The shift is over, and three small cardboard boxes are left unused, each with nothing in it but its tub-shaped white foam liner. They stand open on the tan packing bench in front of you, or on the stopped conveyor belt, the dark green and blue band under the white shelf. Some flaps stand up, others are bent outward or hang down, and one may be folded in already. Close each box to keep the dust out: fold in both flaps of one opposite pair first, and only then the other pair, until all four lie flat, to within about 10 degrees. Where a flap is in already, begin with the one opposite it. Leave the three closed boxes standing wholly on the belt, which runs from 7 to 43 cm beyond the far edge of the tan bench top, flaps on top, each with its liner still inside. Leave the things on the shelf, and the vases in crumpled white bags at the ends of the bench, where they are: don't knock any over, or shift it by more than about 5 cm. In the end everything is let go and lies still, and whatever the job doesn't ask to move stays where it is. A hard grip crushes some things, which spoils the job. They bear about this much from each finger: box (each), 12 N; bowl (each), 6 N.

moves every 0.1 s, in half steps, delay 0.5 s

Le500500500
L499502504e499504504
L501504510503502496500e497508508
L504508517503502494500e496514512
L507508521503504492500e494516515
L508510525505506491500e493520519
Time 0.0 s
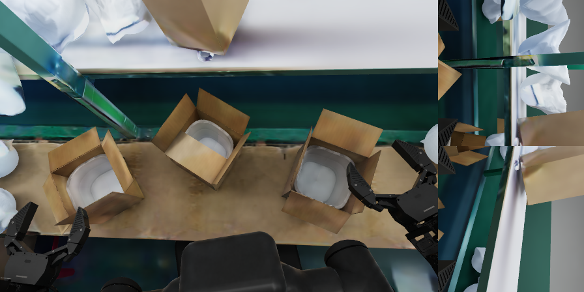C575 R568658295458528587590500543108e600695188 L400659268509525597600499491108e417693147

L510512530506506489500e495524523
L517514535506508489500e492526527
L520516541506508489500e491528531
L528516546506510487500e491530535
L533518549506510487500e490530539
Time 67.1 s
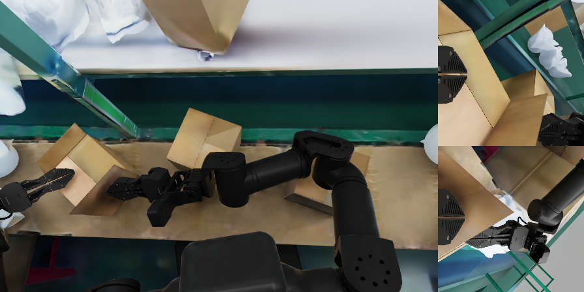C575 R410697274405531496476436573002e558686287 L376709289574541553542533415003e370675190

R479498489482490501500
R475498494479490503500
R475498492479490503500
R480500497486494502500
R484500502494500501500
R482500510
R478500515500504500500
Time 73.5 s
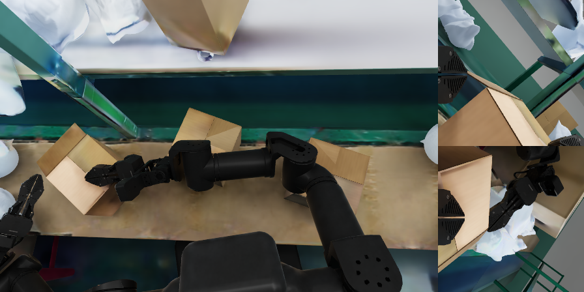C575 R388709284405531494478448582002e538686285 L342719289525504597574563478003e385700193

L508514527502496488500
L509508522499500492500
L511504520
L511502520
L510504516500502498500
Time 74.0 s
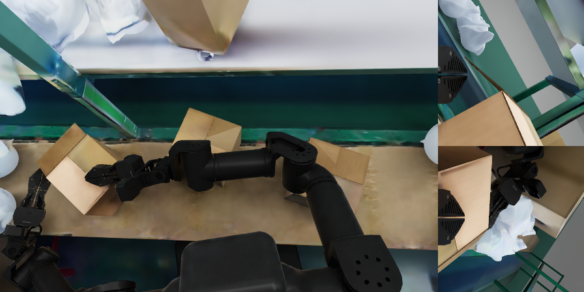C575 R388709284405531494478448582002e538686285 L342725296516498599587548487003e390705196

L508504513
L506504511499502496500
L507504509
L509502509
L509504509
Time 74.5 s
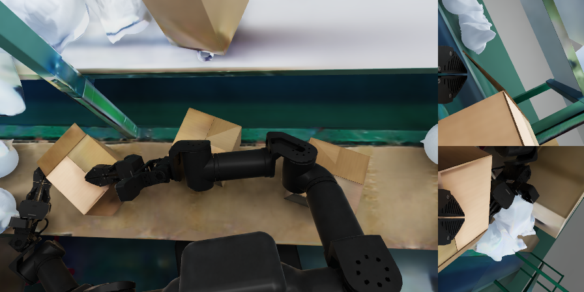C575 R388709284405531494478448582002e538686285 L344727301515497599589543488003e391707199

L507504507
L503502505
hold
hold
L504504501
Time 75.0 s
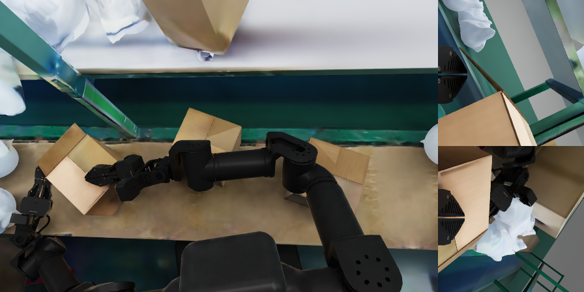C575 R388709284405531494478448582002e538686285 L345727304516497599590542487003e391707200

L504504501
hold
hold
hold
R500502500 L496506499499500496500
L492510497499498496500
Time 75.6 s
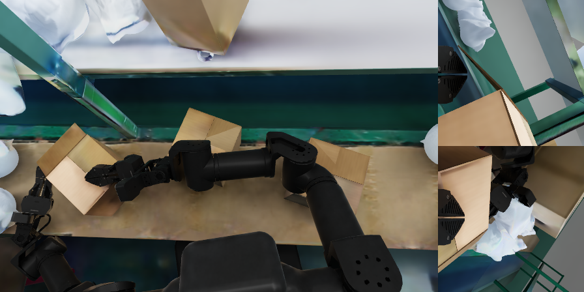C575 R388709284405531494478448582002e538686285 L345727304516497599590542487003e392707200

L494504497500498488500
L498496500501502482500
L506492501501506490500
L508490503
L505480509505502505500
L505474511506502511500
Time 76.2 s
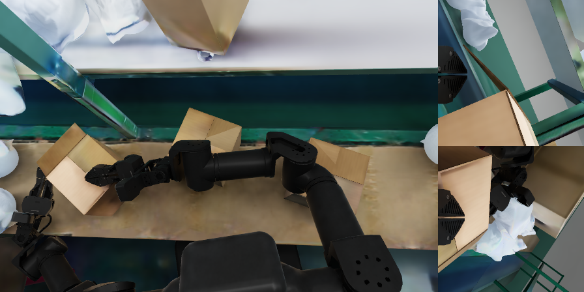C575 R388709284405531494478448582002e538686285 L344728304515497599591539487003e392707200

Re499490506 L489456519507498519500
Re499490506 L475440523507496523500
L475444519507498519500
L487450508507500519500
L496458501505502523500
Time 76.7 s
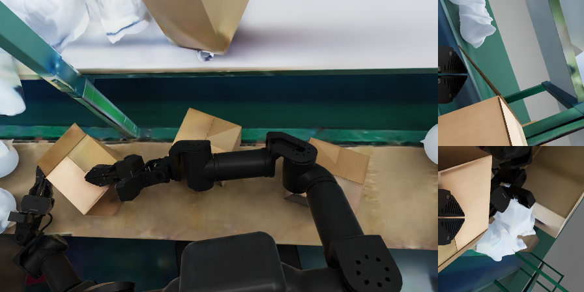C575 R388709284405531494478448582002e537686285 L346726305518494598592535485003e392707201

L496450499504504527500
L496450497504504527500
L503460494504504529500
L509470491500508530500
L510476487498510530500
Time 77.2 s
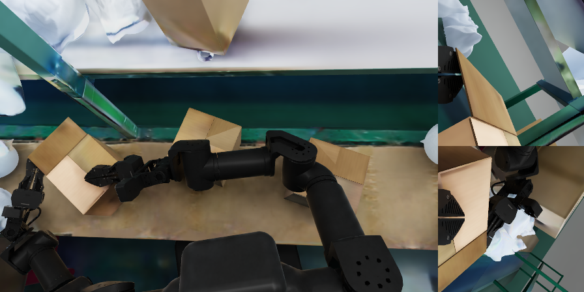C575 R388709284405530494478447582002e537685285 L343716309519494598585551487003e388704203

L510474487498510530500
L510476487498508530500
L512476488498508530500
L512478488496510528500
Re499490506 L512484490494512527500
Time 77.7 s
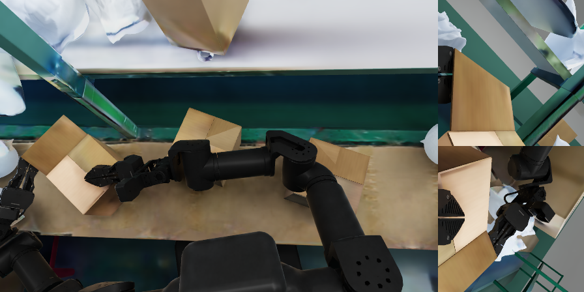C575 R388709284405530494478447582002e537685285 L344708308525498597569571484003e384699202

Re499490506 L514486490492514527500
R501502504 L512488490490512527500
R501502504 L514488490490512527500
R501502504 L514488490492512527500
R501502504 L514488490492514527500
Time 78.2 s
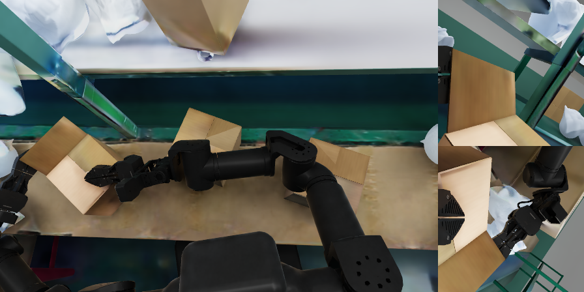C575 R388709284405530494478448582002e537685285 L347703305532509594547585476003e379694200

R501502504 L514486490492514527500
R501502504 L520488487490516529500
R501502504 L527492482488518529500
R501504504 L531492480488518529500
R501504504 L531494480490518529500
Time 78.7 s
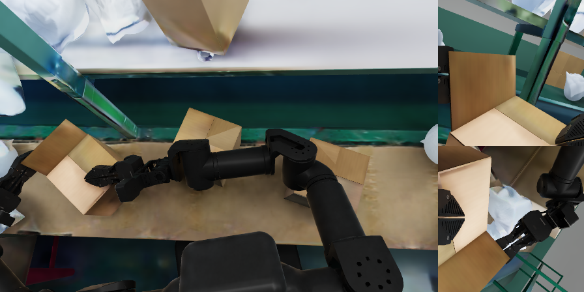C575 R388709284405530493478448582002e537684286 L351702303538525589524590464003e375687198

R501504504 L533498481490518527500
L535502481491518523500
R501502504 L537506479489518521500
L536508477489516521500
L547512470490518517500
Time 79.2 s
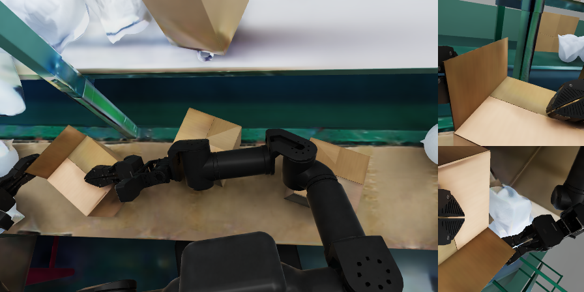C575 R388709284405530493478447582002e537684286 L356700299541544580496588454003e372681196

L559516466490520513500
L553518469491516509500
L536534477487506508500
L521550483483500508500
L512538488487500506500
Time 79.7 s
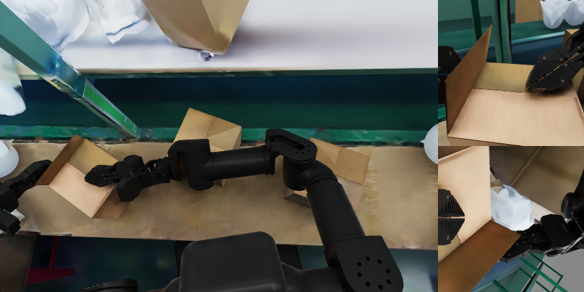C575 R388709284405530494478447582002e537684286 L365702293542559569472581448003e371678193

Re499490506 L509524491492500503500
Re497490506 L507520493493500503500
L505516495
L503508496
R500472502 L498470498500502512500
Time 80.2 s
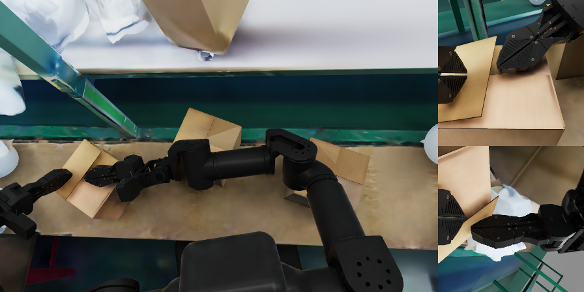C575 R388709284405530494478447582002e537683286 L374709288542569559462572442003e373680189

R500442502 L496434499503502523500
R498446500 L500444502506502515500
R494460497 L502478500503502505500
R496484497
R497486495
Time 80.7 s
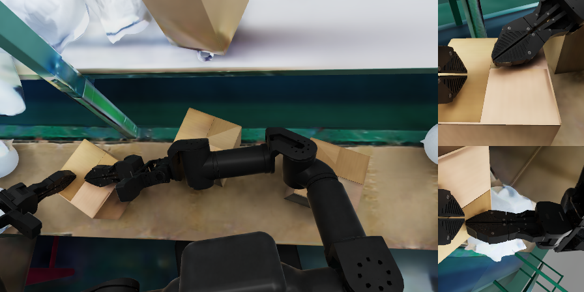C575 R388709284405531494478448582002e537682287 L375711287540572557460569440003e373680188

R497486495
R496486497
R498488498
R498490498
R498494498
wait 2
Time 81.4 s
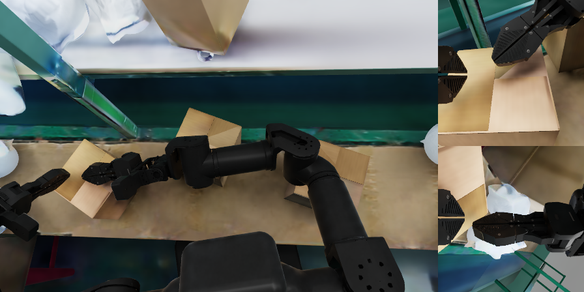C575 R389704285405532494477448582002e538679289 L375703287535574558454567442003e372679187

hold
R504498501502498500500e504498503
R518496501508494501500e519496507
R540494502516490502500e541496512
R564496501526484504500e564494515
R586500492532478503500e583490516
R608508481538472501500e599486512
